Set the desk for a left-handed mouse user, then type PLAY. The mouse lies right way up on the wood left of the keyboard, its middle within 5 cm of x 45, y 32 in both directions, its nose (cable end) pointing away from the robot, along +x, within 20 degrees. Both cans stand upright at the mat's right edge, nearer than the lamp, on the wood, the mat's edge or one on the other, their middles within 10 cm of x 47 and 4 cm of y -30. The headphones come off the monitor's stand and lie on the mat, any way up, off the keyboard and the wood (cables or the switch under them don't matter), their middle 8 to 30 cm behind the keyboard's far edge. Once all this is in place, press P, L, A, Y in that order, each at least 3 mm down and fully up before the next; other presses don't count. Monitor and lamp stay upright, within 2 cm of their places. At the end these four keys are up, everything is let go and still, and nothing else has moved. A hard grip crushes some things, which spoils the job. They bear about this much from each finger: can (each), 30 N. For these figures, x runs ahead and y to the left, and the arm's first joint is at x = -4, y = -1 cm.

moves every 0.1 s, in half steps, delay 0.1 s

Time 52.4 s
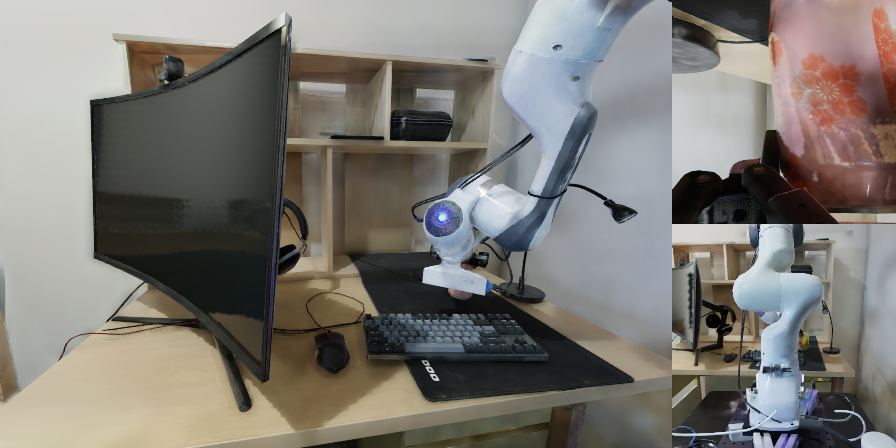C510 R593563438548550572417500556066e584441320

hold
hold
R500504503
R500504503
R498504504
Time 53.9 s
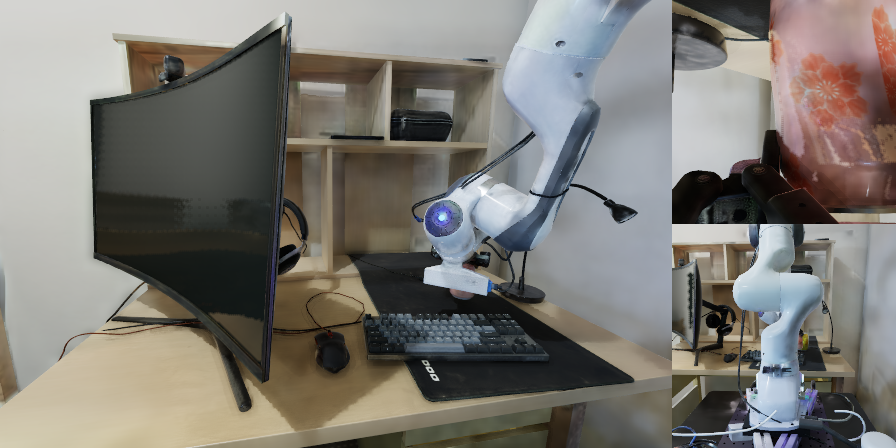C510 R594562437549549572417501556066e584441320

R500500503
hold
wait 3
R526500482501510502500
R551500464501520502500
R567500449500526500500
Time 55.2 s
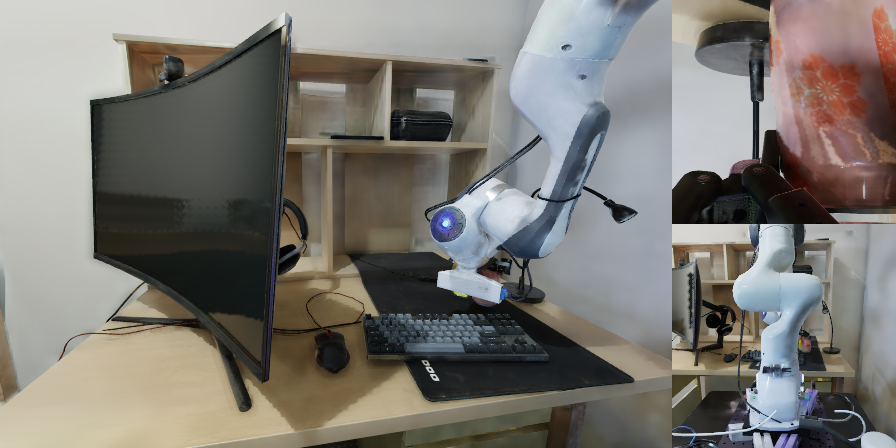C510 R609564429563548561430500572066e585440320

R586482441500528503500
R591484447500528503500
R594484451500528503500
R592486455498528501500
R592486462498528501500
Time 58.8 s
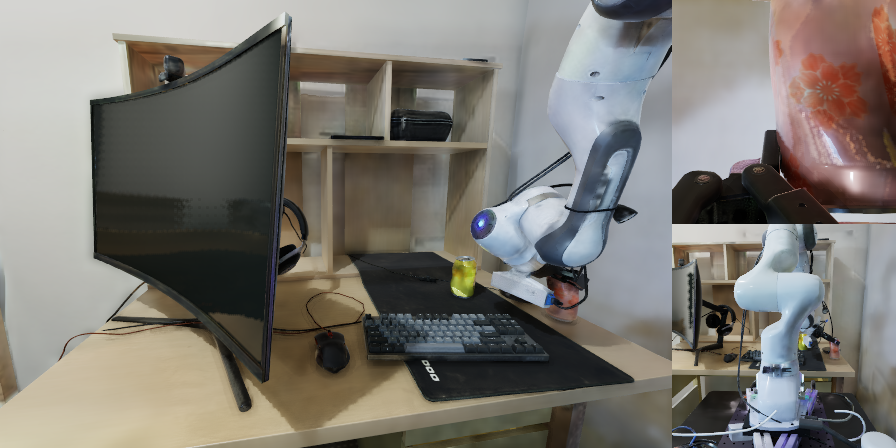C510 R654569417583549526470500595068e595445325

R500500500500500500520
R500500500500500500510
hold
hold
hold
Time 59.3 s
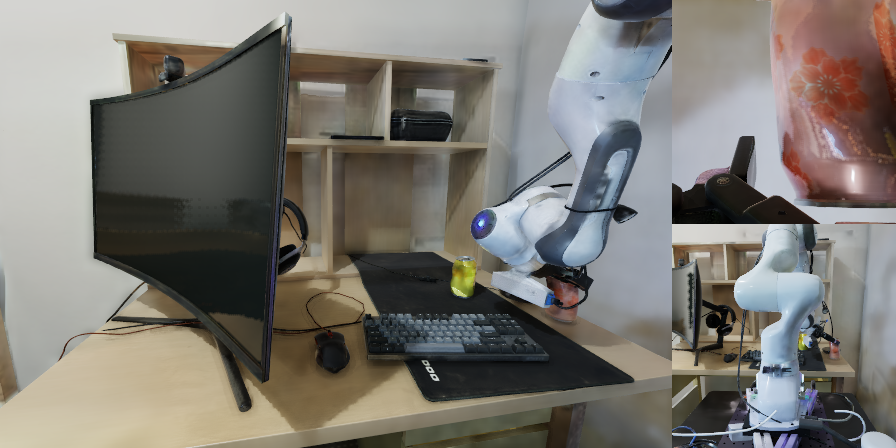C510 R654569417583549526470500595089e595445325

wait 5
R475484492
R449470484
R428456478
R414446482
R408440484
R412444489501500494500
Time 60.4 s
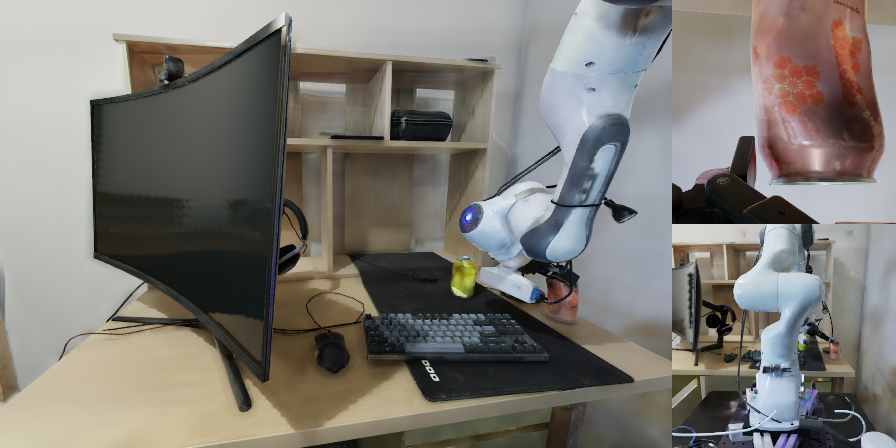C510 R644566418582551527469499595089e593443323

R416452501499498493500
R420462513499498493500
R425468524501498494500
R425470534
R423476541501498494500
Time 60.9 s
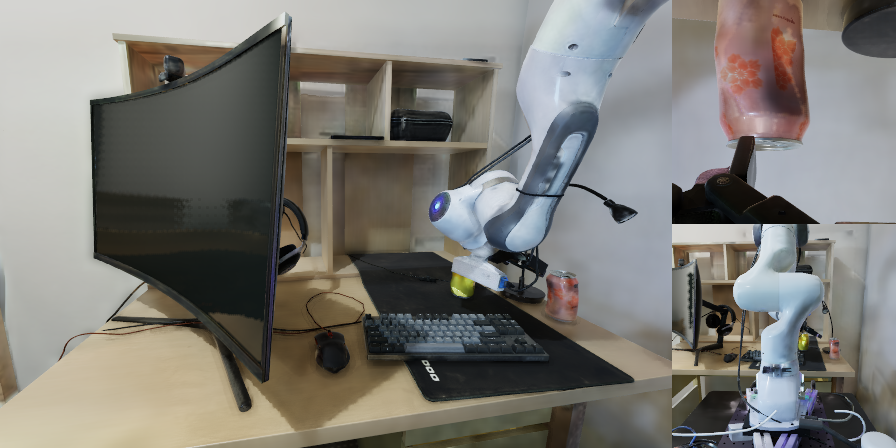C510 R627560421581551529467499594089e588441321

R423482544499498493500
R421488545499498493500
R419494547499500493500
R421494548501500492500
R421496548501500492500
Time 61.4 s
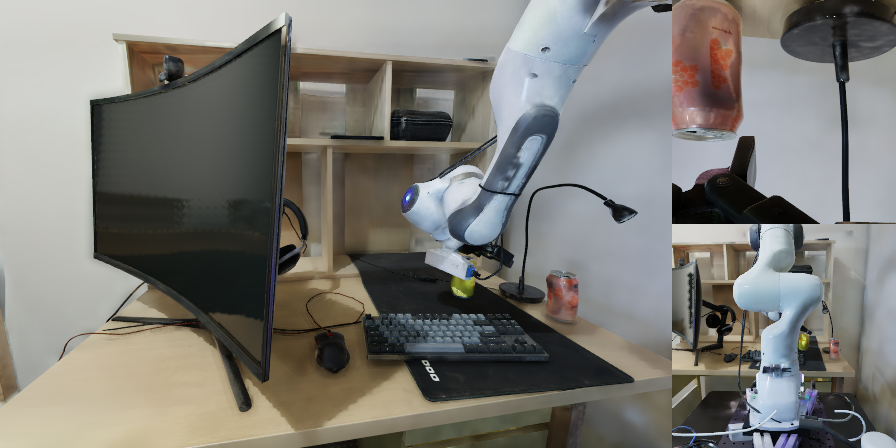C510 R611558429580551531464499593089e583444322

R419498549501498492500
R424498546499500493500
R445498534501500494500
R454496529501502494500
R462496526502502493500
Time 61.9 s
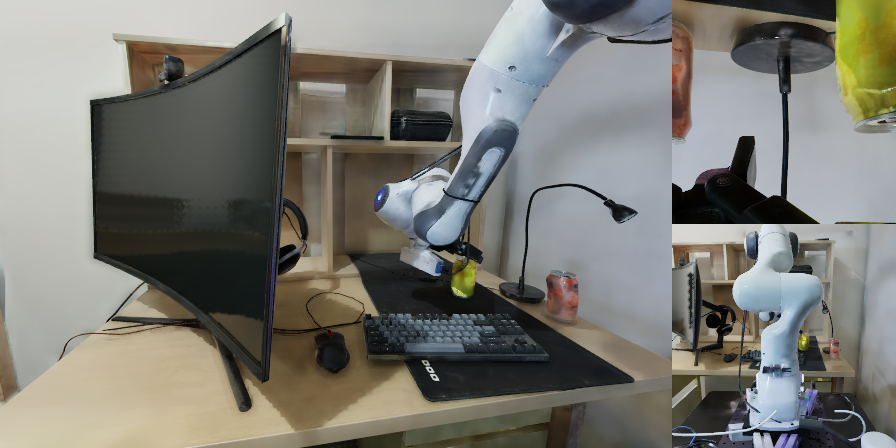C510 R597558437579551533462499592089e578450326

R465496523501502492500
R467496519501502492500
R471496515501502494500
R476494512501502494500
R479494509501502494500e476518502
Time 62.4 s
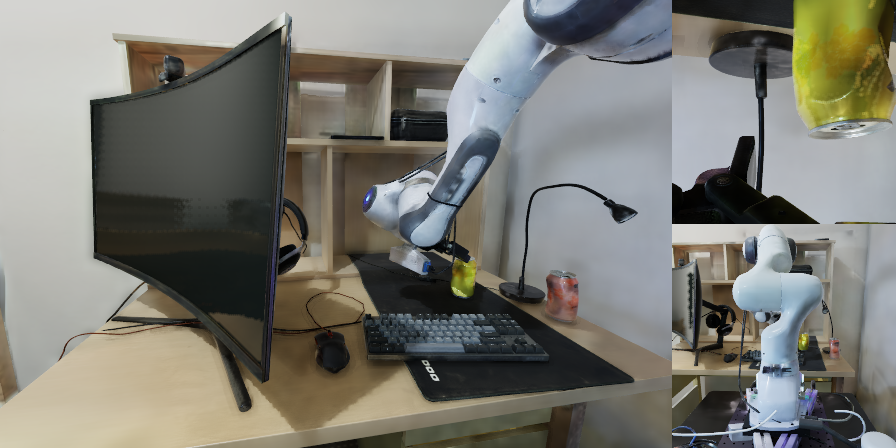C510 R591559441579551534461499592089e575455328

R482492507502502493500
R482492507501502492500
R483492508501502492500
R489492506501502492500
R498490504502502493500
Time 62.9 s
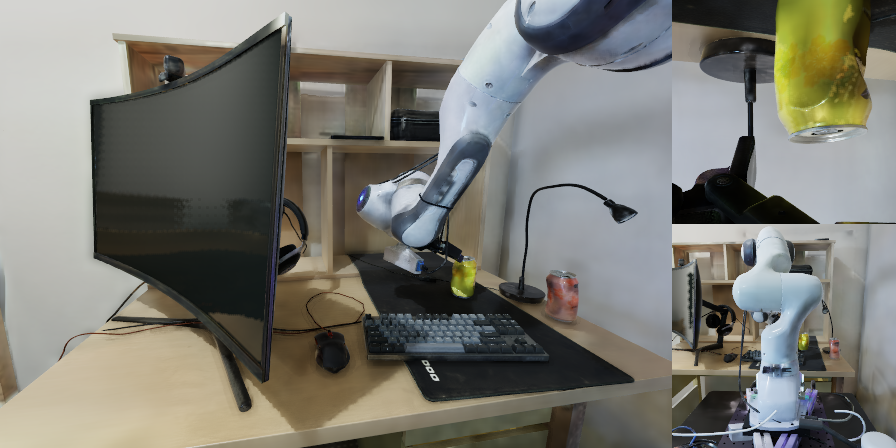C510 R587559442579552534460500592089e573456328

R501490502502504493500
R503490500502504493500
R502490499502504493500
R503490497502502493500
R500492497502502493500
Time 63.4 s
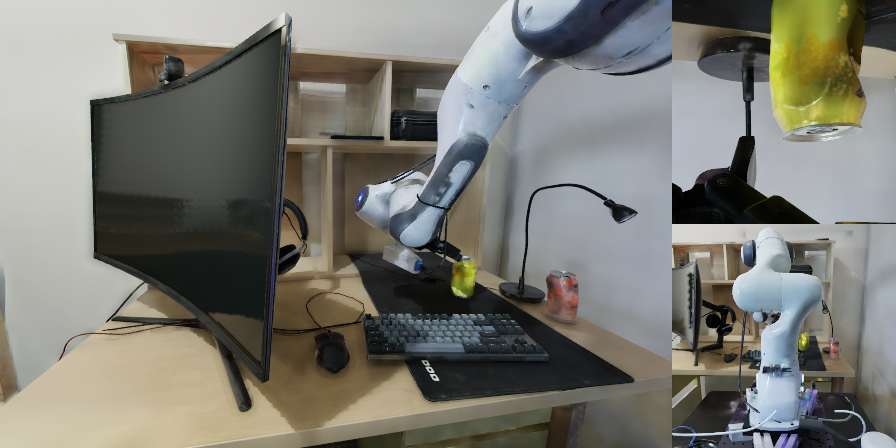C510 R587559443579551534461500592089e573457329

R499494498
hold
hold
hold
hold
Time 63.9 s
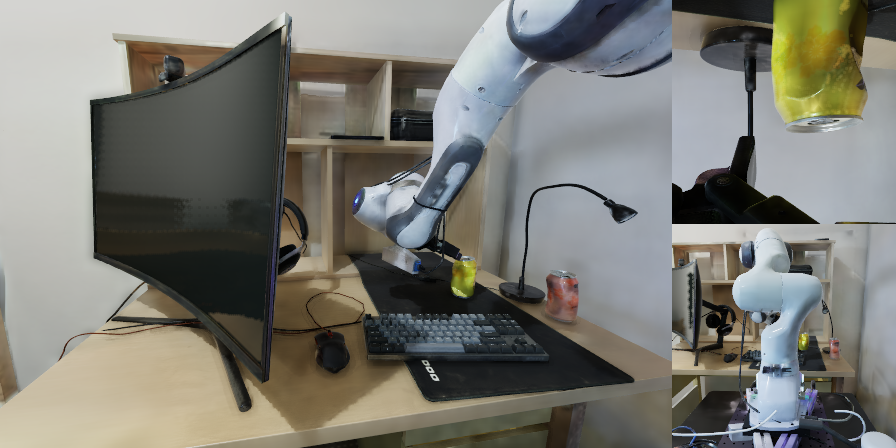C510 R586558443581548534461500592089e571458328

hold
hold
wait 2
R525516508
R549530517501498502500
R566542524
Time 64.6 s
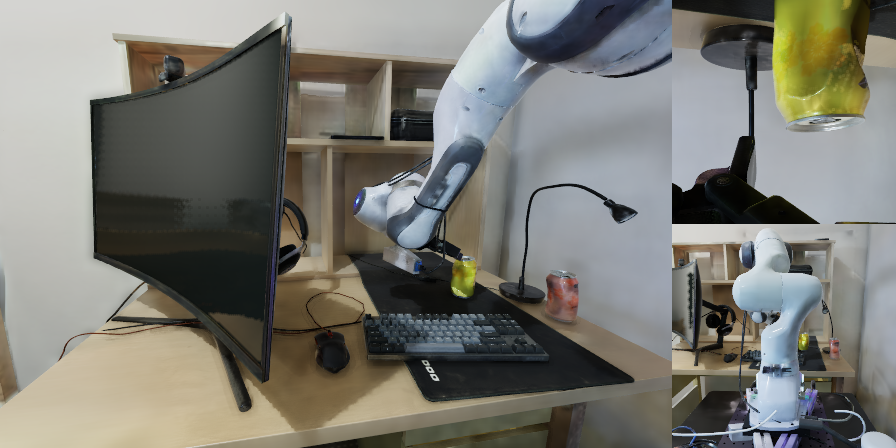C510 R588558443581548533462501592089e572458329

R578552533500494503500
R576550537501492502500
R559540532501490502500
R545534531503490500500
R535526528503492500500
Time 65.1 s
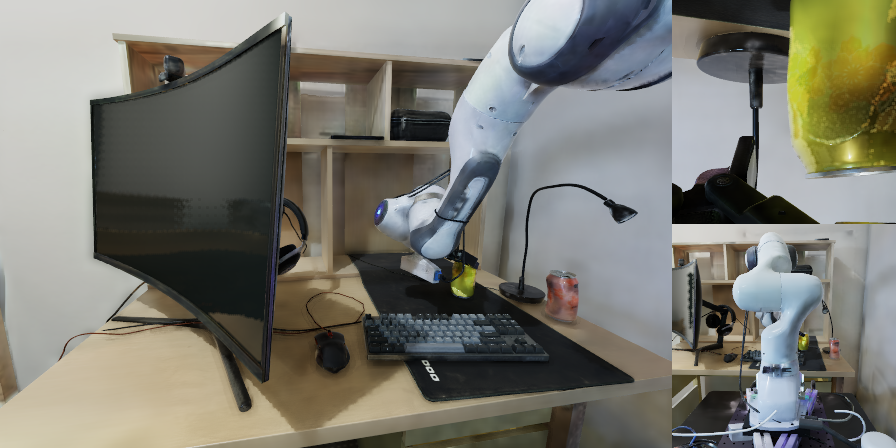C510 R602566446581549533462502592089e576462332

R524520524503492500500
R512514521504492502500
R504508517504494502500
R498504514503494503474
R497502512501494502474
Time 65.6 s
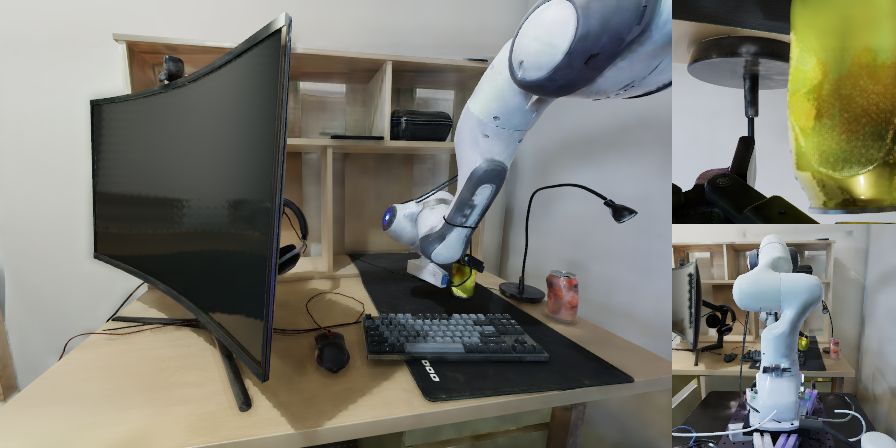C510 R606569448581548534461501592087e577464334

R499504511501494502477
R498504510501494502487
R501504507
R501504504
R501504502
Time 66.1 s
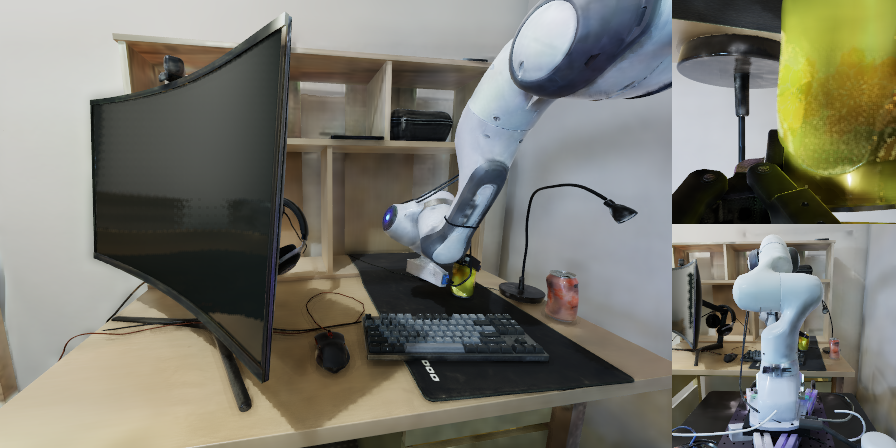C510 R606568450580548536459501591063e578464334

R499504498
R497504497
R496504495
R497504497
R497504497
R499478496
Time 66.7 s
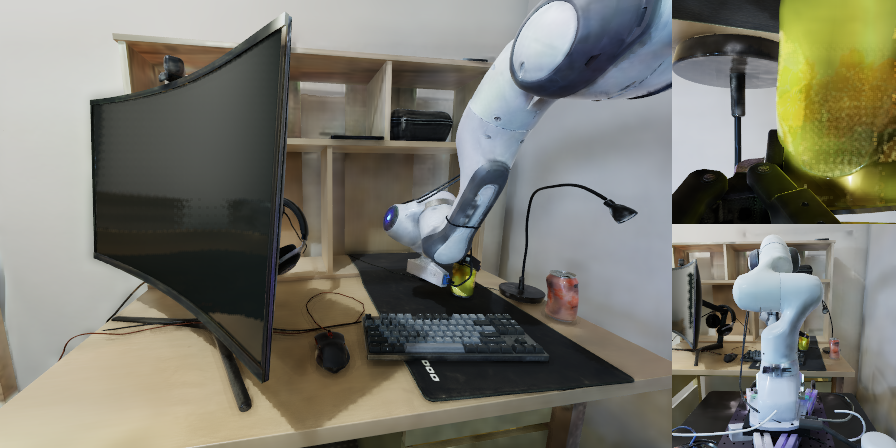C510 R606569450579549537458500591063e578464334

R500454497
R502454496
R503456495
R504466492
R504476489
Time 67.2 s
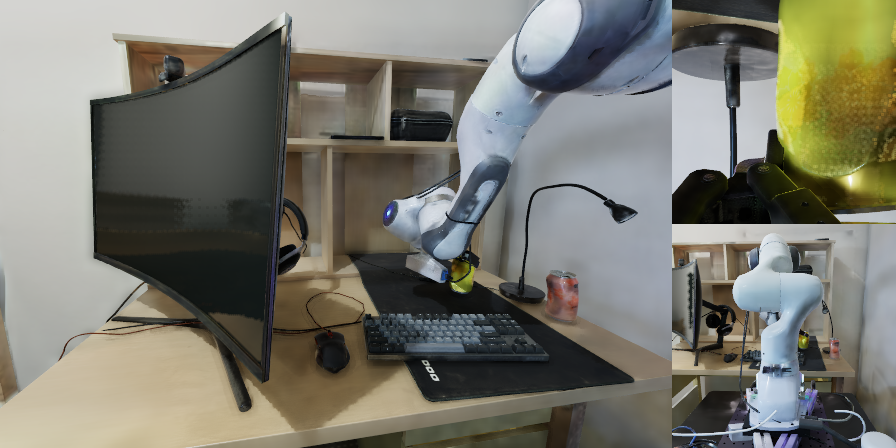C510 R605566451579549537458498591063e578462333

R504480489
R504480489
R504480489
R504484492
R502490493
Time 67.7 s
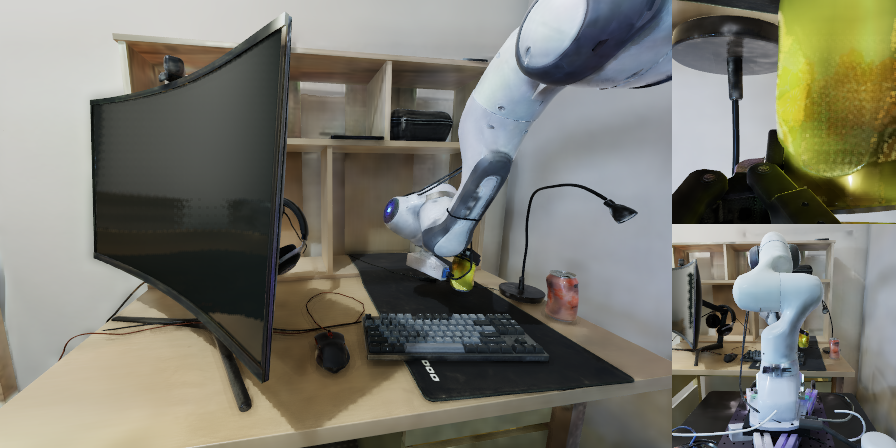C510 R605564450579549537458499591063e579461333

R502496496
R502502496
R500504497
R502504499
hold
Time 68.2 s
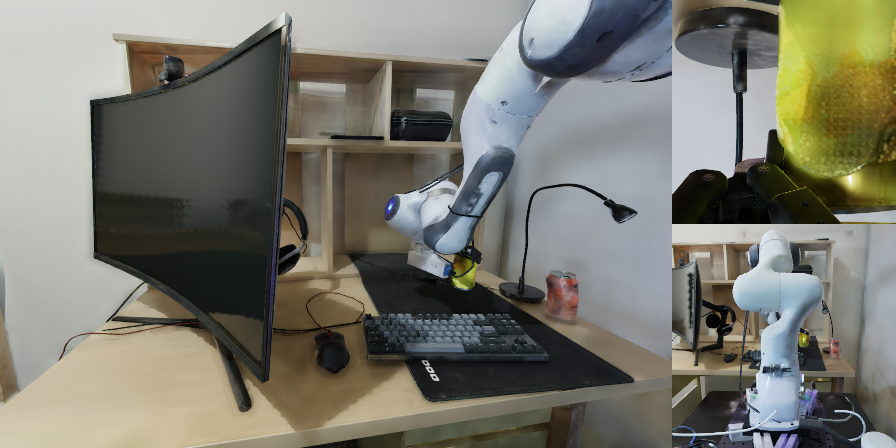C510 R606563449579549537458500591063e579459332

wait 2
R498502504
R498502504
R498502504
R510502477500502500500
R523502448500506500500
R532502425500508500500
R539496407503510500500
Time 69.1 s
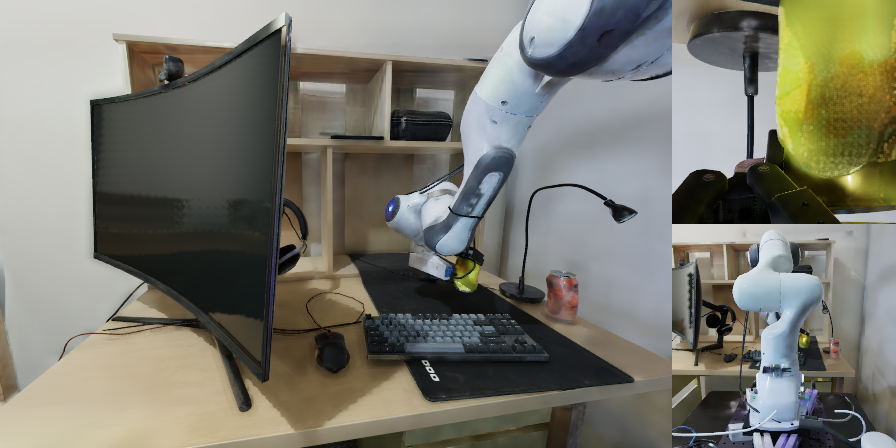C510 R607564447580549535459502591063e579458331

R543490397504510502500
R544486395506510501500
R546484394506510501500
R546482394506510501500
R545482397507508499500
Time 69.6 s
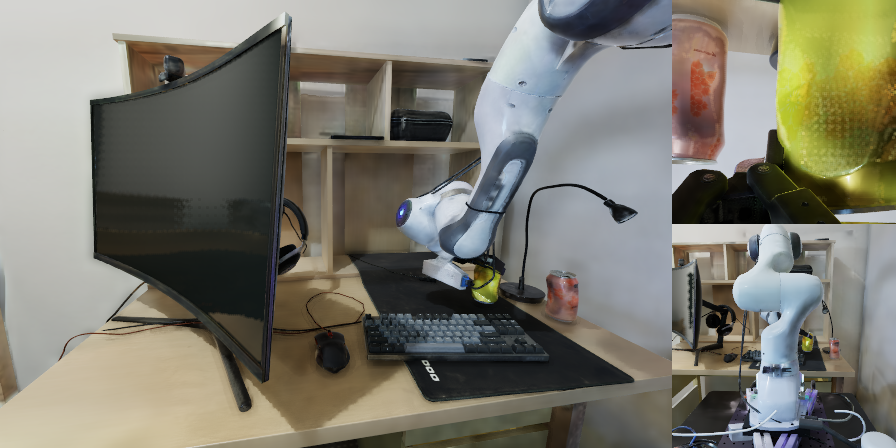C510 R614565431582550528466503594063e581451327

R547482398507508499500
R548484400507508499500
R548484403508510501500
R552484405508510501500
R555484405508510501500
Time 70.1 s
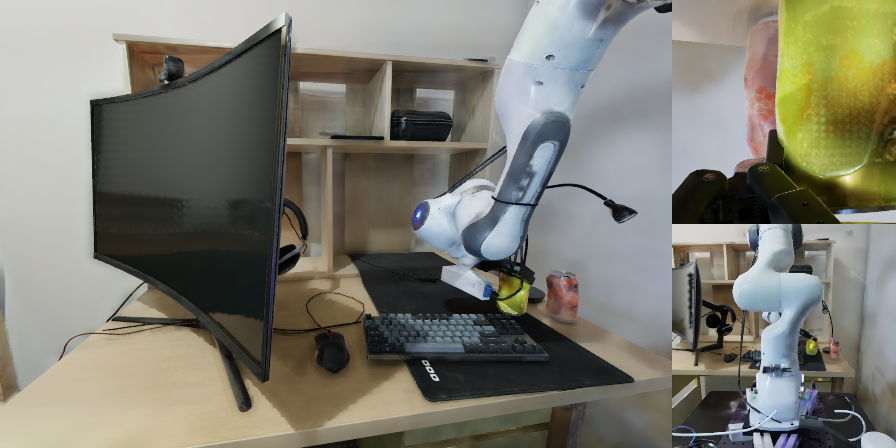C510 R622565414584549521474503596063e583443321

R555484409507510499500
R560484411507512499500
R565484415508514501500
R567486421508514501500
R576486431508516501500e516472472
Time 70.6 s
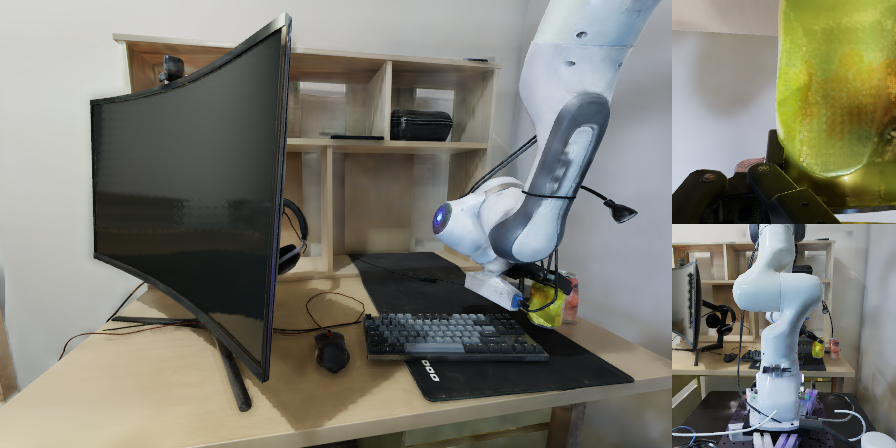C510 R632564398586549514483504598063e586437317

R585486442508520501500e517478479
R583488454507520502500
R579496465508522504500
R571504474508520507500
R563508480508518507500
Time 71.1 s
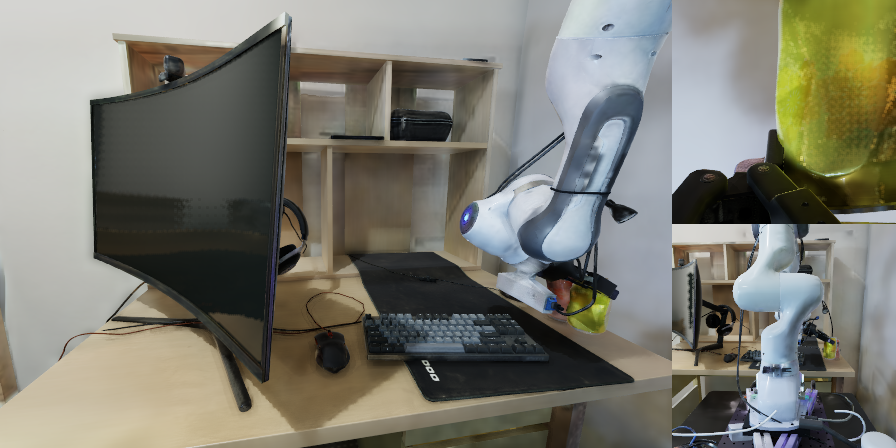C510 R648562389589546502496503600063e589435315

R554510487507516505500
R537510496507510505500
R521520504505506503500
R513528507505504503500
R509534508505502503500
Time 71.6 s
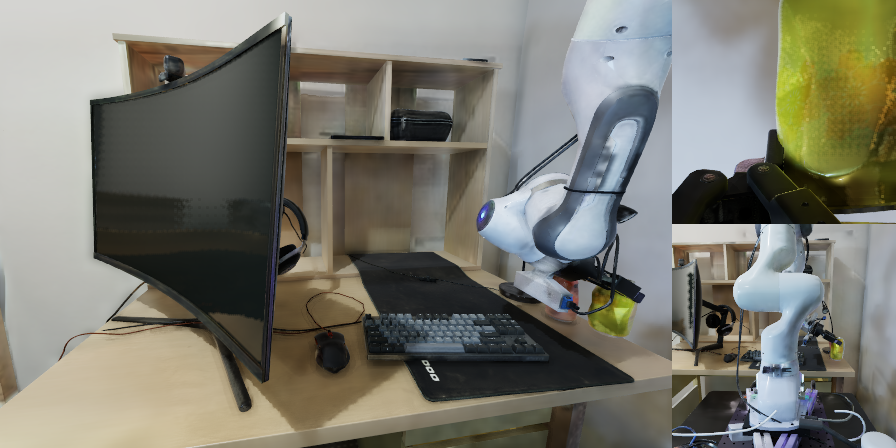C510 R657562385588547496504502600063e592436316

R510536510505502503500
R510534510505502503500
R510532510507504502500
R510532510508504504500
R510528510508502504500
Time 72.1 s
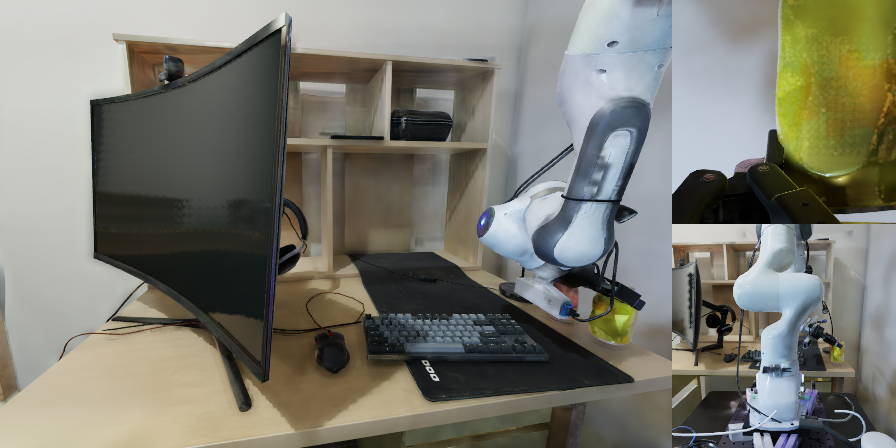C510 R657566385588547494505504600063e592438318

R509522511508502504500e490514513
R508516509507502502500e489510509
R506510511508502501500
R502508512508500501500
R500508510507500502500
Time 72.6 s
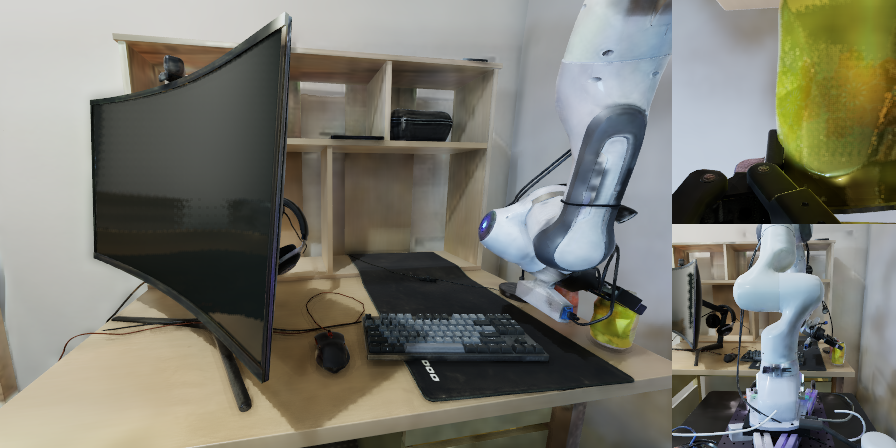C510 R658568385587548494506503600063e591439320

R501506507
R501504504
R501504502
hold
hold
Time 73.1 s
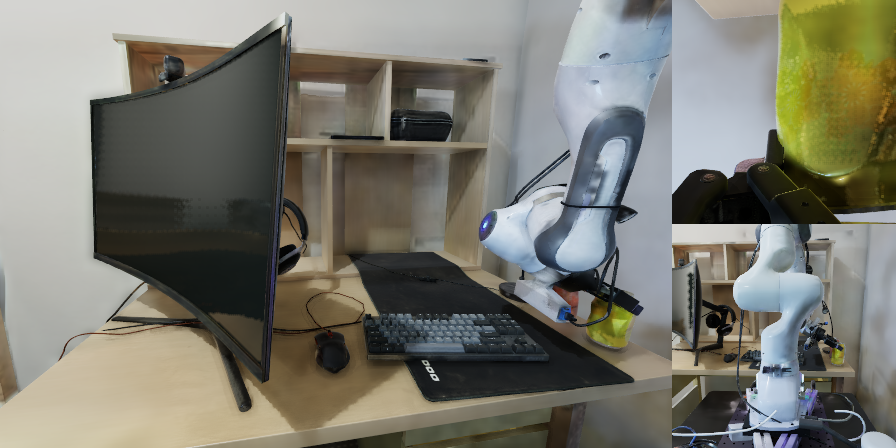C510 R659569386587549495506500600063e591440320

hold
hold
hold
R500498500500500500526
R500498500500500500526
R500498500500500500523
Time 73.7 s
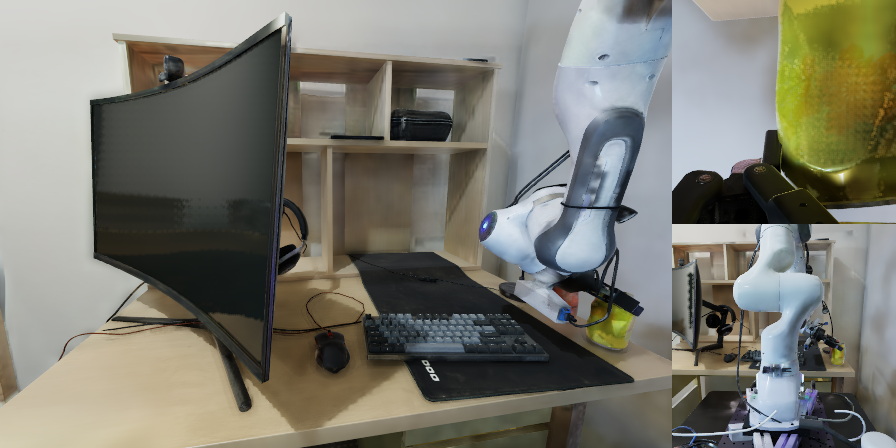C510 R659569386587549495506500600070e591440320

R500498500500500500514
hold
hold
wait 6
R473484501
R447470501
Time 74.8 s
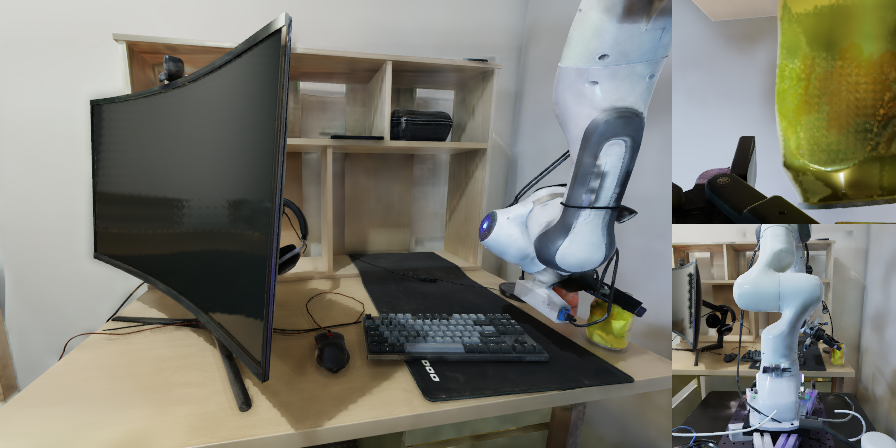C510 R658569386587549495506500600089e590440320

R423456503
R432456501
R426456503497494500472
R427460505494490502472
R420462505493488503475
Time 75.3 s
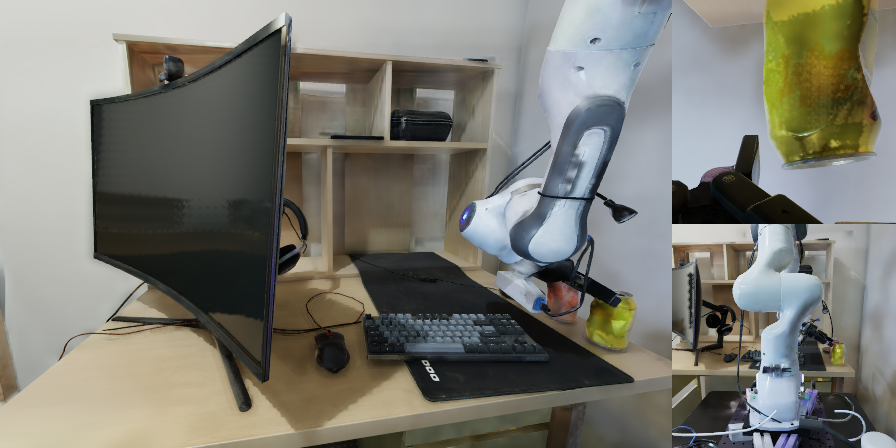C510 R646564389587550497505497600080e587437317

R438468499494490502485
R432470501493486503495
R428474506493482503500
R418474509492480506500
R435476506493484503500
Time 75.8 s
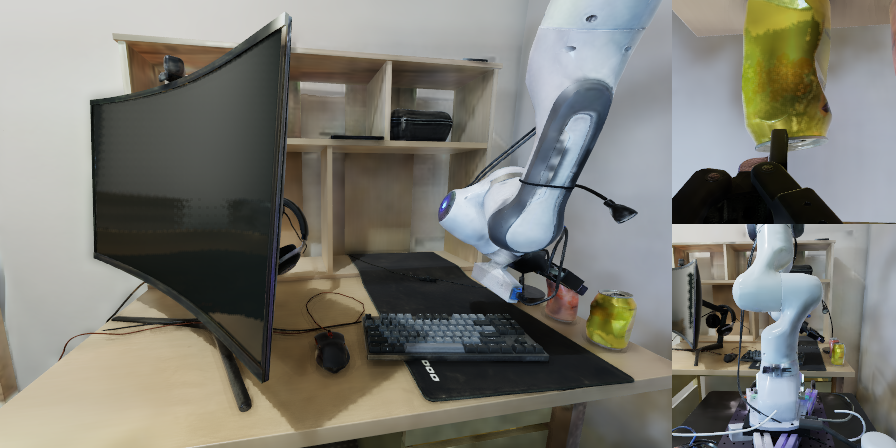C510 R633561393585552504496498600060e584435313

R431476507491482505500
R428476509491480505500
R419476514492478506500
R433478510494482505500
R432478514492482506500
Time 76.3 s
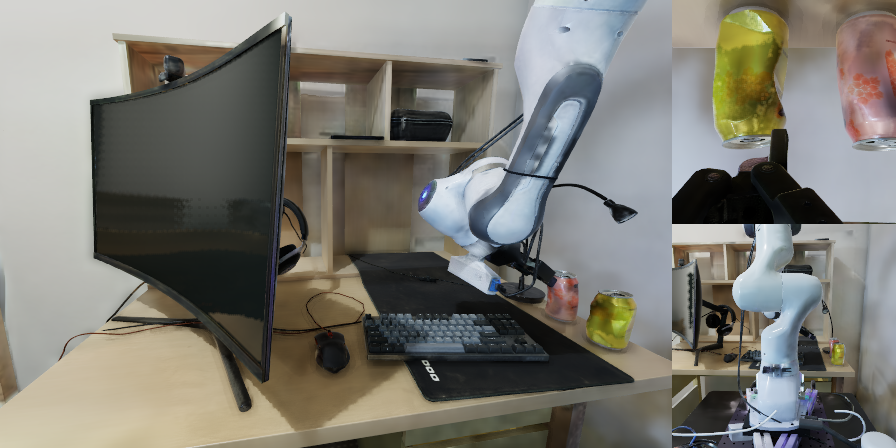C510 R618558397582555513485499599060e582433310

R428480516492480506500
R418478522491478508500
R433482518492482506500
R428480519492480506500
R424480520492478506500
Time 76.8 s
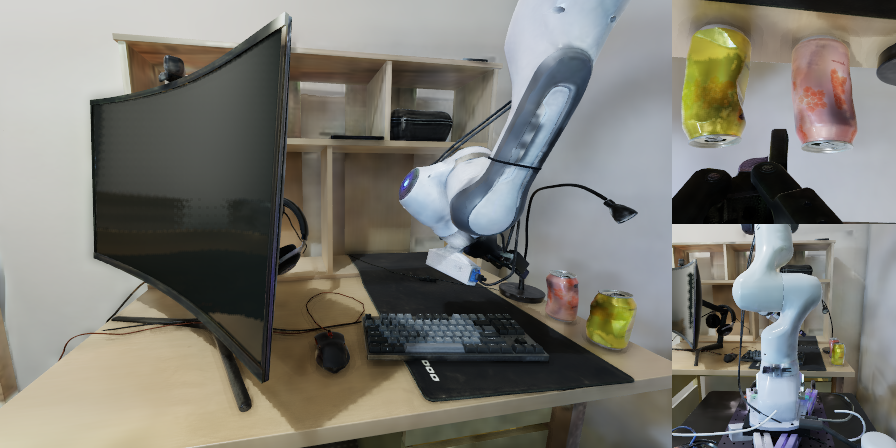C510 R605555401578558521474501597060e580431307

R414480523492474506500
R430482518494480505500
R427480518494478505500
R425478519494478505500
R415476522492474506500
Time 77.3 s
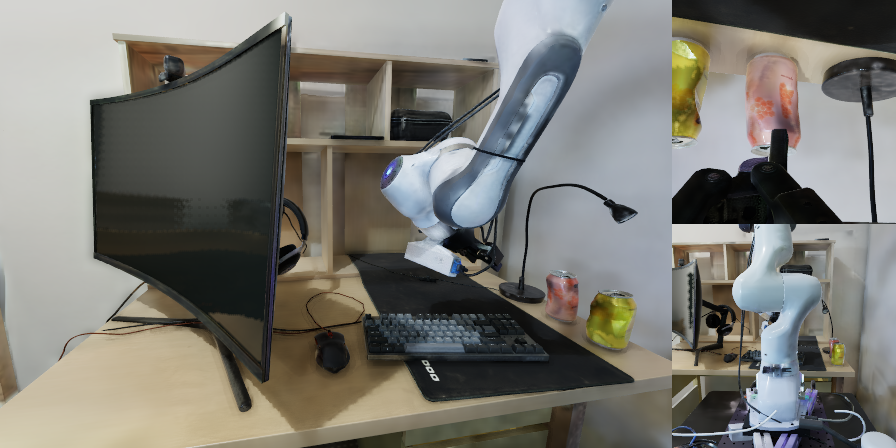C510 R591552405573562529462501592060e579430305

R431478517493478503500
R428478516493478503500
R423478516493476503500
R413476519493474503500
R430480515493478503500
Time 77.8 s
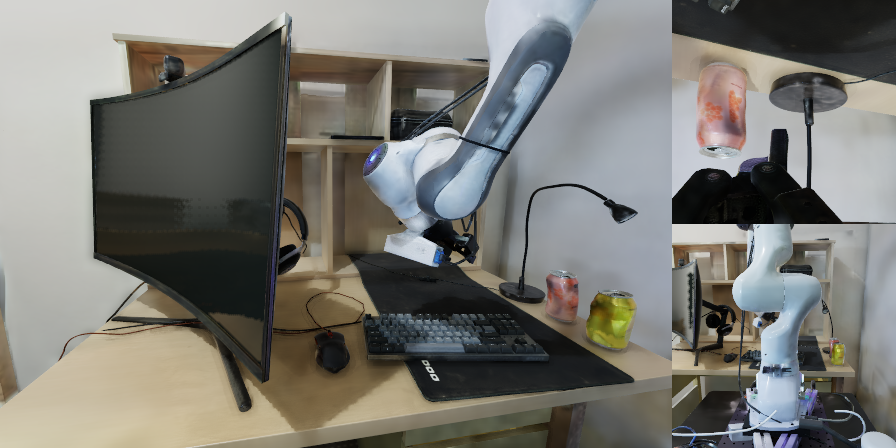C510 R576549409567564537450502586060e577430304

R427478515493478503500
R424478517493476503500
R414476518493474503500
R432478514494478502500
R428478512494478502500
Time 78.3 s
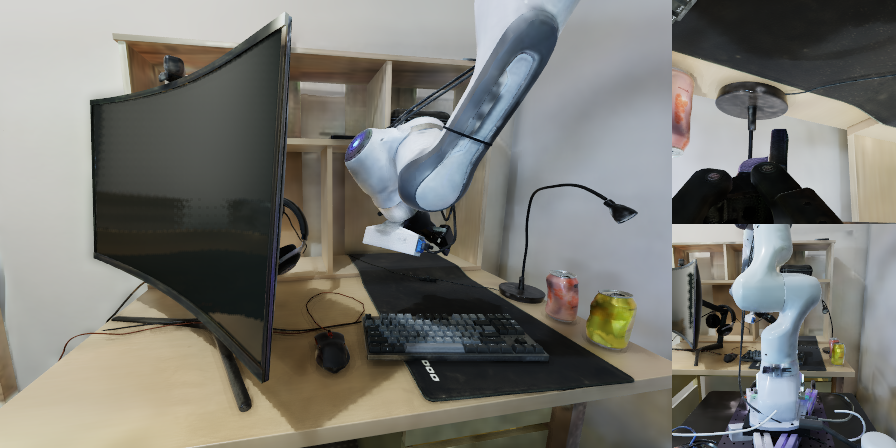C510 R562545412559567545438502579060e576430303

R423478516491476502500
R413476519491474502500
R430480515493478501500e485502494
R426482516493478501500e482504497
R421484517493476501500
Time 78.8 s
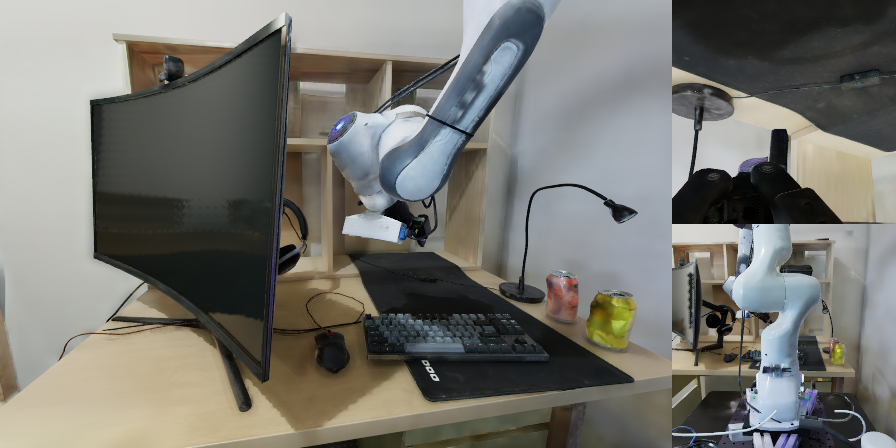C510 R548541415551570550429502570060e574430302

R412482522493472501500
R431488519493478501500
R429488521493478501500
R422490521493476501500
R409488524492472499500
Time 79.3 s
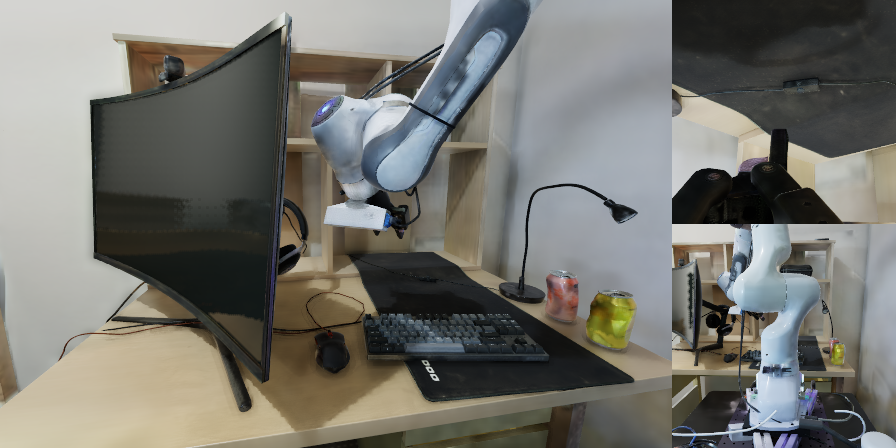C510 R534537417543572555420502559060e572430301

R424492520493478498500
R421492520492476499500
R417490521493474501500
R406488524493472501500
R427492520494478499500
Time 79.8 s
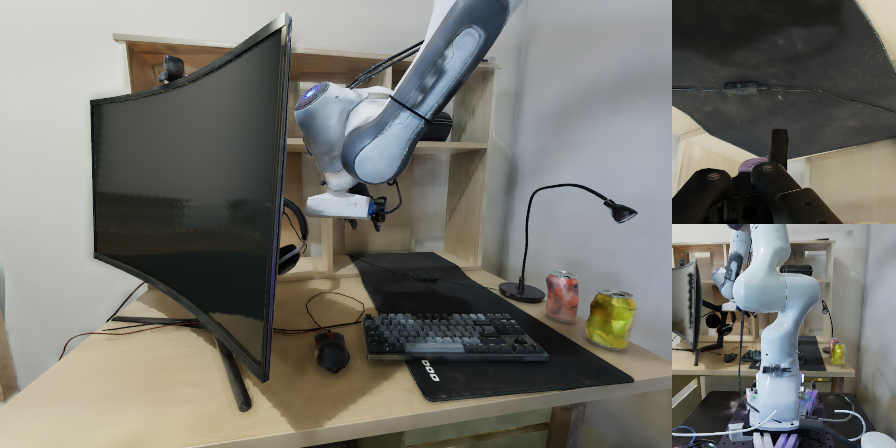C510 R519533419533574559412503547060e570432302

R422490521493478498500
R418490522492476499500
R405488525492472499500
R422492521494476499500
R421492523494476499500
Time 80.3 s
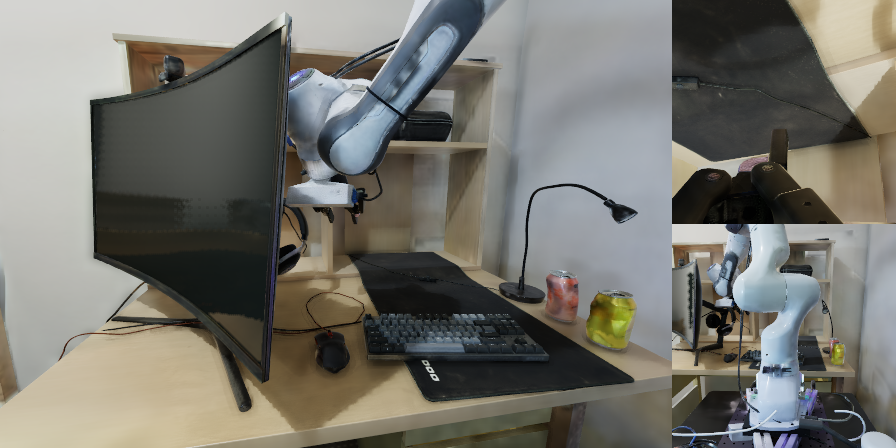C510 R505529422524576560406503534060e567434304

R416492524493474498500
R409488524492474499500
R422490521494478499500
R431494522494480499500
R441496522494482499500
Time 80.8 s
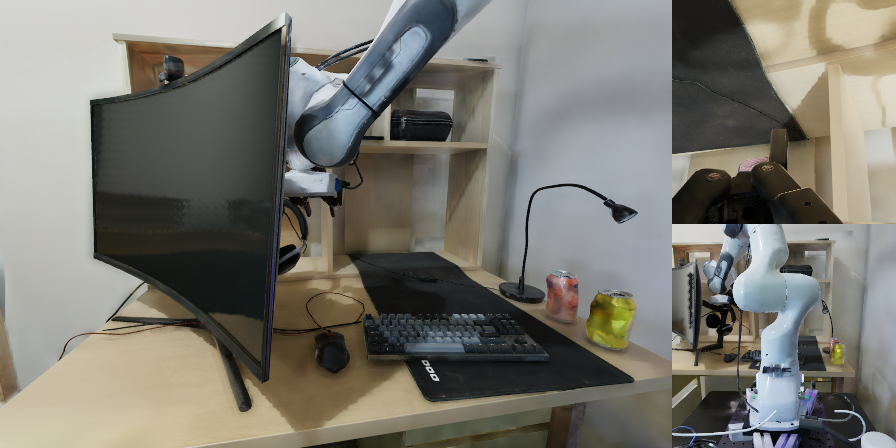C510 R491525424515578561402503521060e564438307

R447498520494482499500
R451498519494484499500
R460500517496486498500
R467502516496488498500
R471504515496490498500
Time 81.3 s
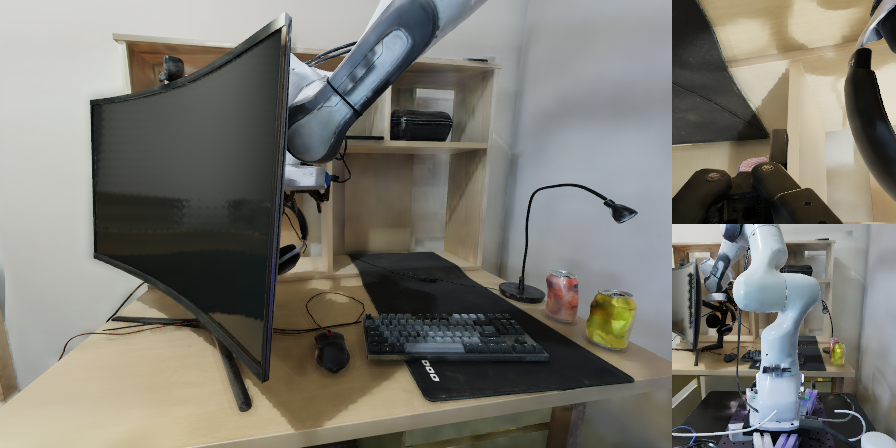C510 R482523425510579561401503512060e562441309

R474504513496492498500
R474502513496492498500
R476502512496492498500
R483504511496494498500
R489506509496496498500
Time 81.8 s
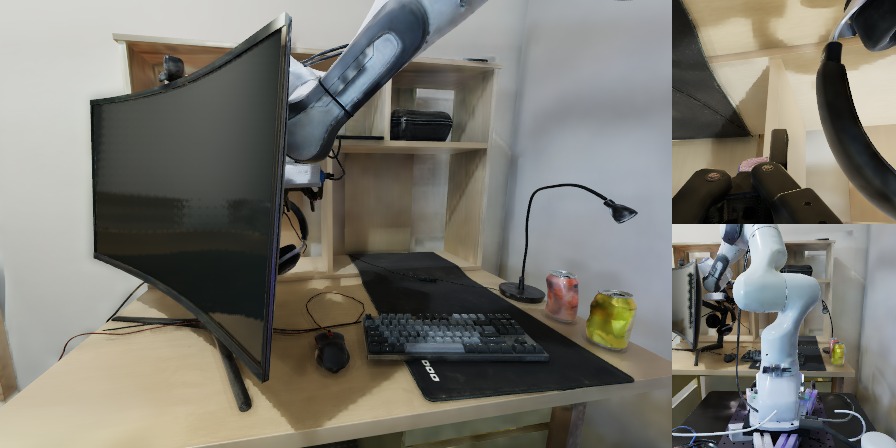C510 R478523426507579561400503508060e561443310

R495506509
R498506507
R499506506
R499506506
R501506504
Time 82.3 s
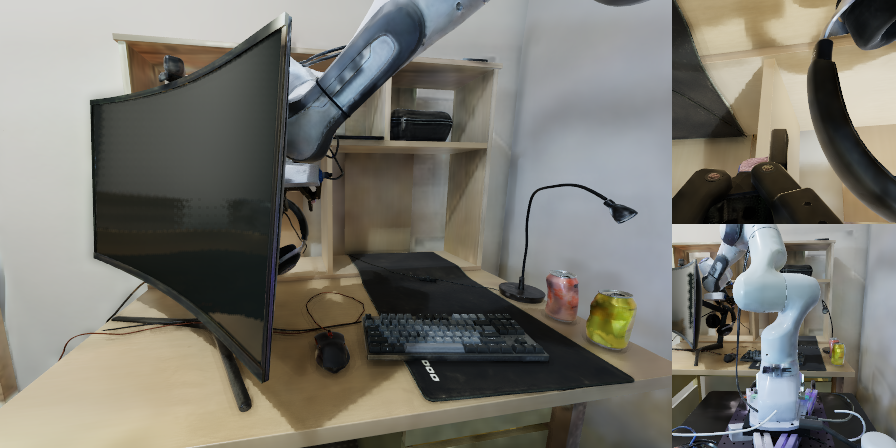C510 R477523427507579561400503507060e560444311

R501504504
hold
hold
hold
hold
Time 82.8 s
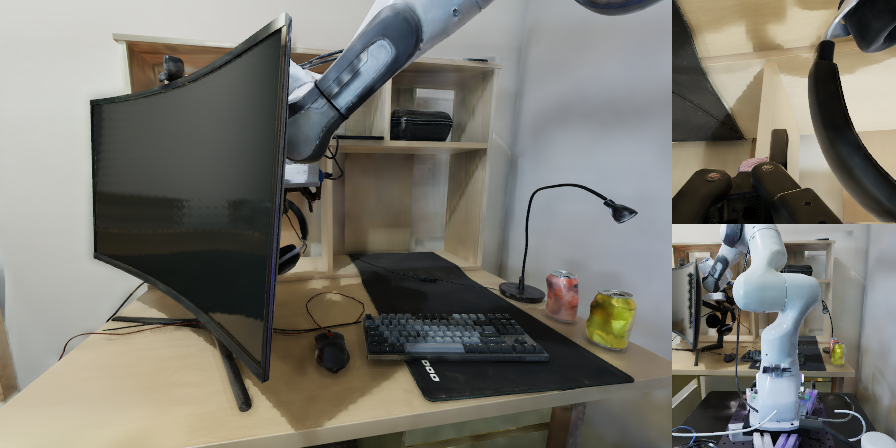C510 R477523428507580560400504506060e560445312

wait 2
R505524516501502494500
R508546535504502489500
R507556543504502486500
R505568557506502485500
R504570566509502482500
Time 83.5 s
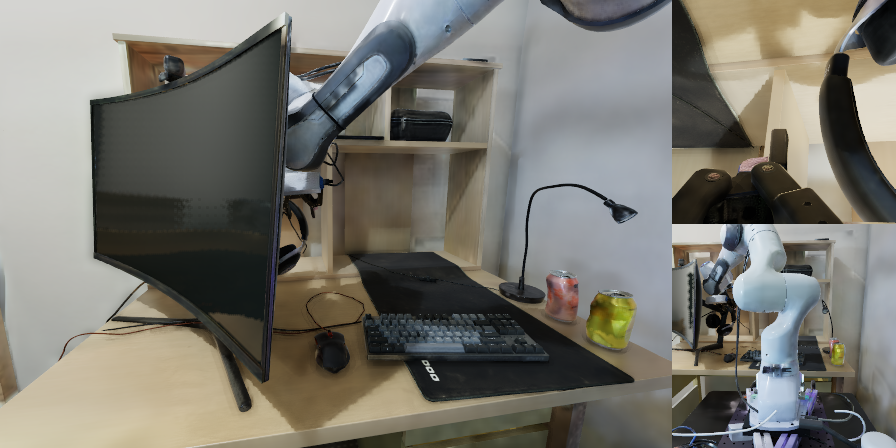C510 R479529430511581558401508508060e558449314

R500560564510502484500
R496550559512502486500
R494526543511500488500
R493506529511500491500
R493492521511500494460
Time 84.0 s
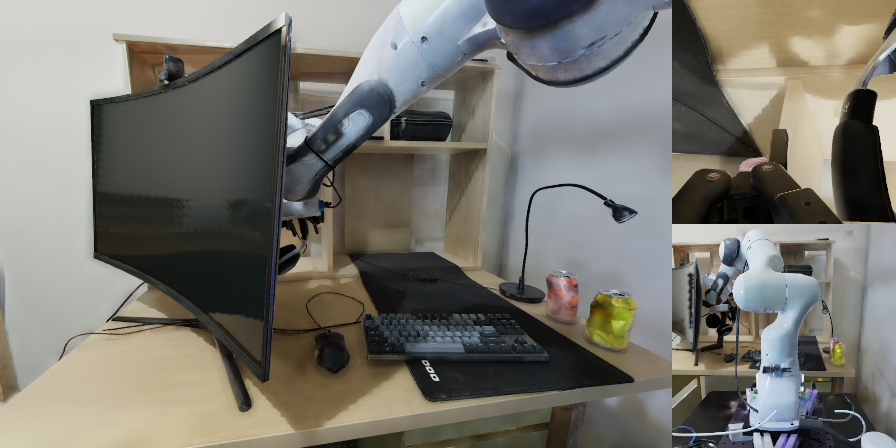C510 R480541438518579559402515510060e554460320

R496486514509500495460
R497486512507498497460
R499488511506498495460
R499494508505498496463
R499498506503500497472
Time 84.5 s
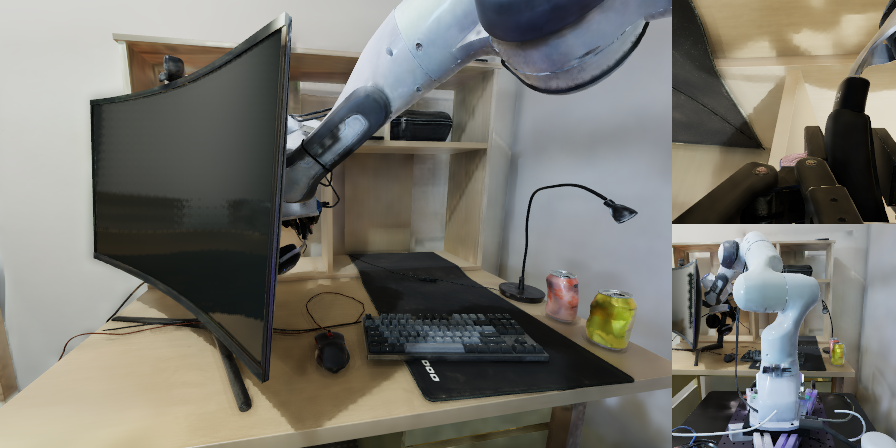C510 R480540440519577561402517510024e552462320

R493494503504500502480
R491492502503500503481
R490492500503500503482
R490492500501500504482
R490492500
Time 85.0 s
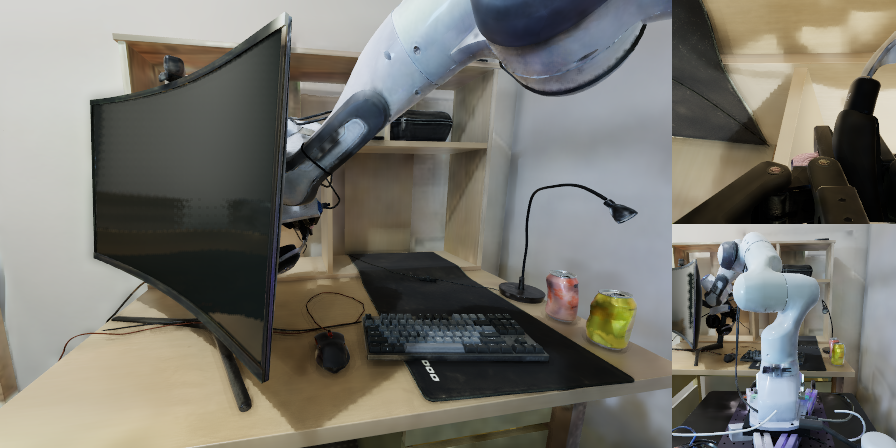C510 R481541440521576561402519510019e552463320

R490492500
R492494499
R492494499
R490488490494508512490
R485482481487516518490
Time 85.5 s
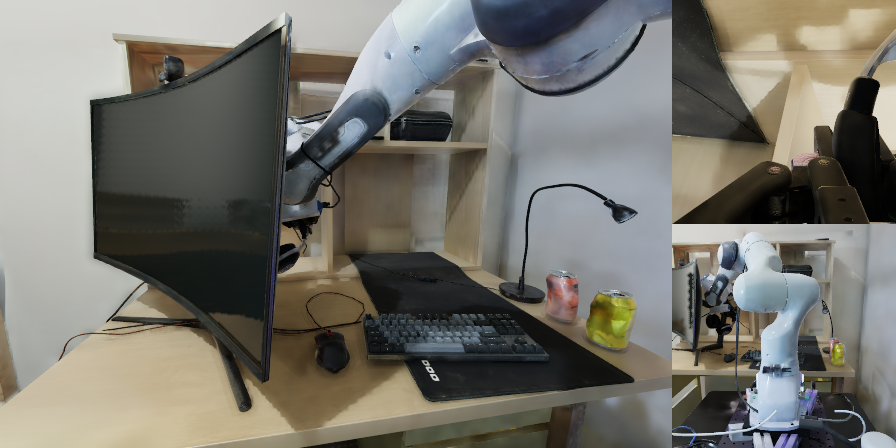C510 R481540441520576562402518510019e552463320

R483476473482524525490
R479472468478528530490
R475472466481528533490
R474474467480530536490
R474478464480530536490
